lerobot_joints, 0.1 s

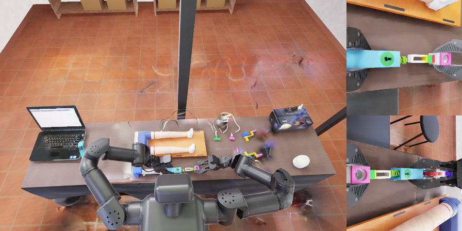R joints -66 -86 104 -117 -39 -7 41, 297 -174 38, -1 76 -65, 100 1 -1, 28. L joints -107 39 -132 -125 76 26 -3, 294 -2 23, 0 -50 -86, -100 -1 1, 30. Camera -82 -1 1339, 53 -2 -84, -4 -100 0
{"right_j1.pos": -65.6, "right_j2.pos": -86.3, "right_j3.pos": 103.6, "right_j4.pos": -117.3, "right_j5.pos": -38.6, "right_j6.pos": -6.5, "right_j7.pos": 41.2, "right_grip.pos": 26, "left_j1.pos": -107.3, "left_j2.pos": 38.9, "left_j3.pos": -132.5, "left_j4.pos": -125.1, "left_j5.pos": 76.2, "left_j6.pos": 26.0, "left_j7.pos": -3.0, "left_grip.pos": 28}

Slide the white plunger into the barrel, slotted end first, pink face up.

{"right_j1.pos": -65.6, "right_j2.pos": -86.1, "right_j3.pos": 103.7, "right_j4.pos": -117.7, "right_j5.pos": -38.7, "right_j6.pos": -6.2, "right_j7.pos": 40.9, "right_grip.pos": 16, "left_j1.pos": -107.3, "left_j2.pos": 38.9, "left_j3.pos": -132.5, "left_j4.pos": -125.1, "left_j5.pos": 76.2, "left_j6.pos": 26.0, "left_j7.pos": -3.0, "left_grip.pos": 17}
